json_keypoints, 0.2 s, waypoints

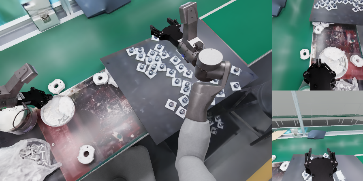R 576 -334 266, 93 27 -26, 28 -96 -2, 70. L 441 153 114, 24 -53 -82, -90 -43 2, 3. Camera 126 -125 785, 37 -10 -93, -23 -97 1
{"right": {"points": [464.7, -366.9, 296.1, 563.5, -290.7, 266.3, 588.6, -377.3, 264.7]}, "left": {"points": [412.7, 216.8, 211.7, 430.6, 148.3, 114.1, 451.3, 158.3, 113.6]}}

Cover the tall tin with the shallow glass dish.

{"left": {"points": [421.2, 260.5, 236.0, 440.3, 193.4, 137.8, 458.4, 201.8, 137.7]}}
